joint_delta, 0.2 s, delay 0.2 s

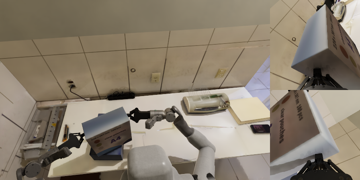R joints 49 33 -37 -112 14 0 45, 383 85 390, 13 99 -4, 53 -3 85, 0. L joints 45 51 -83 -119 -52 5 -76, 289 330 389, 63 -75 -18, -66 -40 -64, 0. Camera -71 56 1129, 66 -4 -75, -9 -100 -3

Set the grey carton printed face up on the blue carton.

R485479478491485482485500 L561482493501477442508500
